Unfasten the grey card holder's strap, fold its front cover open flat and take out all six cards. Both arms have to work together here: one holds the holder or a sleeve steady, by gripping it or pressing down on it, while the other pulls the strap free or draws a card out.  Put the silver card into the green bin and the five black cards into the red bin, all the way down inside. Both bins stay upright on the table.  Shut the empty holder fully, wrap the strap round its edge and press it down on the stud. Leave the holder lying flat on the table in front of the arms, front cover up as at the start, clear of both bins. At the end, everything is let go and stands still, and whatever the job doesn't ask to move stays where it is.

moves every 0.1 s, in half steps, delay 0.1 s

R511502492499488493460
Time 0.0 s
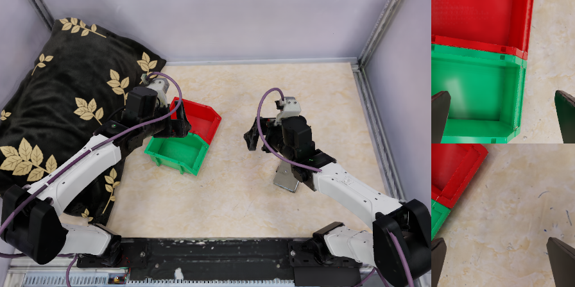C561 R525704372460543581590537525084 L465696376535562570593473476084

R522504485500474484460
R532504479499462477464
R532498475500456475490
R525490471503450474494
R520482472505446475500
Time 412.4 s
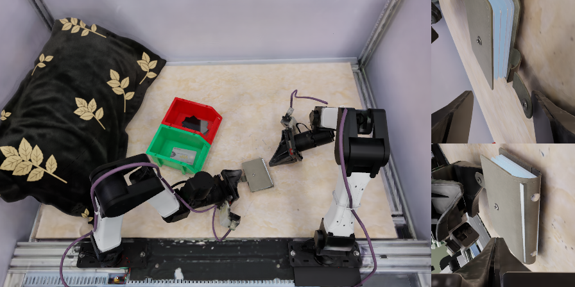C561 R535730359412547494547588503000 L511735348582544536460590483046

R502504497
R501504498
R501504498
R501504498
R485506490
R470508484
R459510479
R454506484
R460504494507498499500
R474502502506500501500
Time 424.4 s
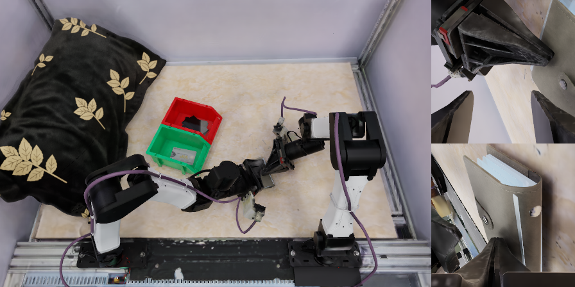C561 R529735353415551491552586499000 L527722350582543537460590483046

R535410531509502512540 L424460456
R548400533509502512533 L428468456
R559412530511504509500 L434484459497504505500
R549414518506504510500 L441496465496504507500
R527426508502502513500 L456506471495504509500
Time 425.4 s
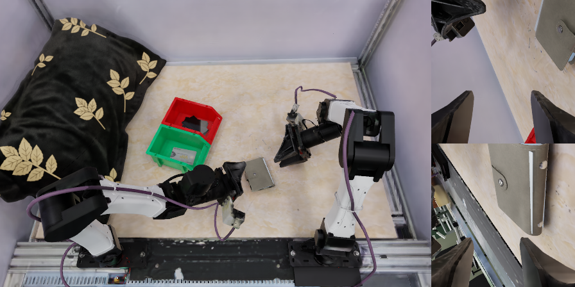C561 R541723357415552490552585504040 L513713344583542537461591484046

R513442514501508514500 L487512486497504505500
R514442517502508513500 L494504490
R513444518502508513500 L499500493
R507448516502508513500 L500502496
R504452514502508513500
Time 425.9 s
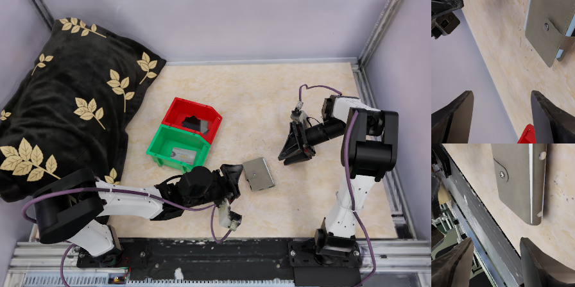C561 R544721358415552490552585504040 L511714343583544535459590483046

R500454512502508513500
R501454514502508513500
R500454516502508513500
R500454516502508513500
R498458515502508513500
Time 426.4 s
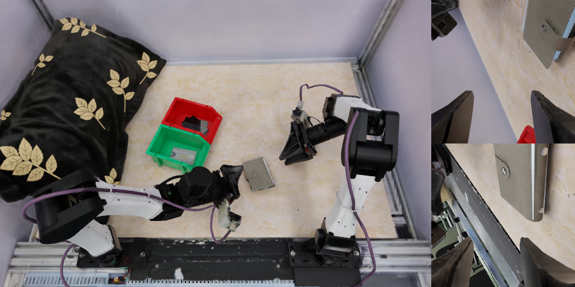C561 R545720358415552490552586504040 L511715342583544535459590483046

R494466510502508513500
R491474504501506510500
R493482505502504508500
R495488504
R498492503
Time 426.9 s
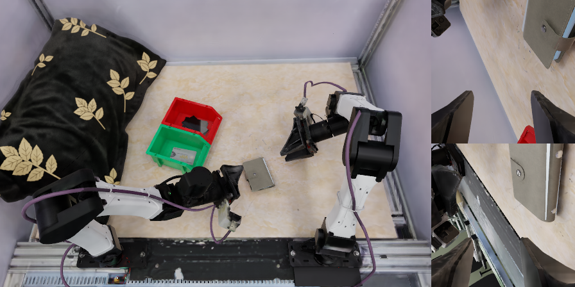C561 R544716359412547492547588501040 L511715342583544535459590483046

R501496503
hold
hold
hold
hold
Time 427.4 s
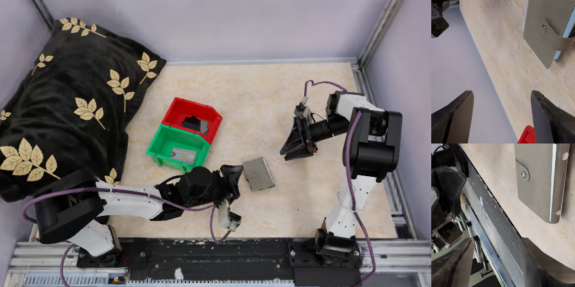C561 R544715359412546493546589502040 L511715342583544535459590483046

hold
hold
hold
hold
hold
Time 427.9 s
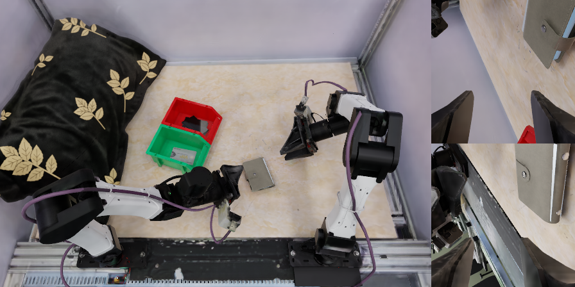C561 R544715359412546493546589502040 L511715342583544535459590483046

hold
hold
hold
hold
hold
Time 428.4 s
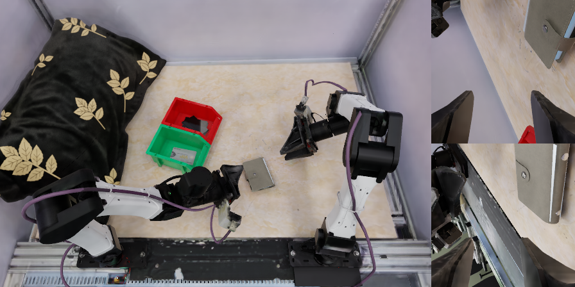C561 R544715359412546493546589502040 L511714342583544535459590483046

hold
hold
hold
hold
hold
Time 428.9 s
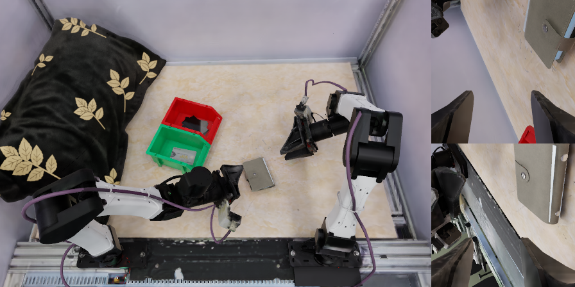C561 R544715359412546493546589503040 L511714342583544535459590483046

done
